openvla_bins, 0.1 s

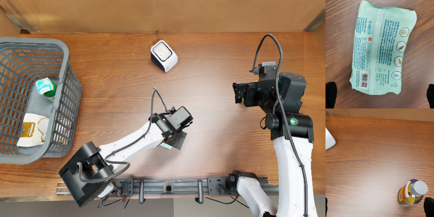R 294 -82 692, -8 -50 86, 99 -9 4, 95. L 24 109 836, 8 19 98, 91 39 -16, 87. Camera 896, 0 -33 -95

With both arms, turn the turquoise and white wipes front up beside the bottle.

128 128 128 128 128 128 251 128 128 128 128 128 128 228
